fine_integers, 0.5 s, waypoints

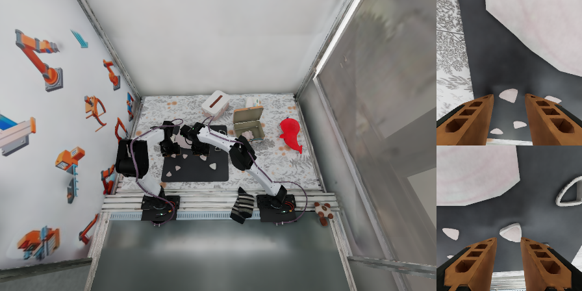R 266 92 39, -1 -1 -100, -12 -99 1, 34. L 278 270 19, -1 0 -100, 15 -99 0, 46. Camera -177 -15 954, 48 1 -88, -1 -100 -2
26574,9224,3862,31230,-1932,-182,3374,27806,27047,1919,-31301,-2382,84,4589

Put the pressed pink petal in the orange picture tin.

26371,8825,2262,31184,-967,-187,3367,27806,27047,1919,-31312,-2299,75,4540
